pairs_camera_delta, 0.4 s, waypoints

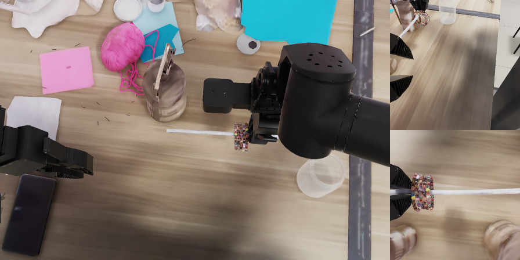R 118 7 878, -10 35 93, 3 -94 35, 7. L -193 65 775, 60 28 75, -80 26 54, 24. Camera 974, 0 -30 -96

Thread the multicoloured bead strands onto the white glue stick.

R: position x=+6 y=-52 z=+5 rotation rx=-1.2 ry=+5.4 rz=+0.0 grip=-7 | L: position x=-1 y=+0 z=+0 rotation rx=+0.0 ry=+0.0 rz=+0.0
